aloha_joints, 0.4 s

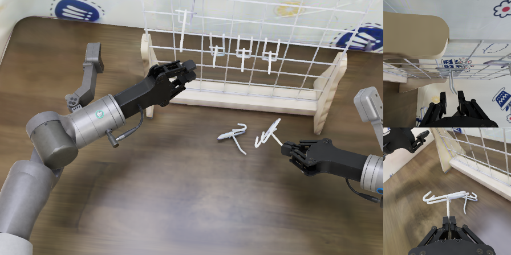R joints 21 39 -38 -75 47 20 45, 473 -98 128, 34 86 -37, 76 -49 -43, 3. L joints -19 17 11 -67 -110 49 -3, 566 84 206, 61 -79 -2, 7 3 100, 21. Camera 131 36 905, 42 4 -90, 10 -100 0
[-0.332, 0.302, 0.189, -1.174, -1.924, 0.863, -0.051, 0.29, 0.368, 0.684, -0.655, -1.306, 0.822, 0.350, 0.785, 0.04]

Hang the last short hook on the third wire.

[-0.455, 0.415, 0.423, -1.061, -1.449, 0.798, -0.507, 0.29, 0.268, 0.624, -0.440, -1.377, 1.116, 0.616, 0.673, 0.00]
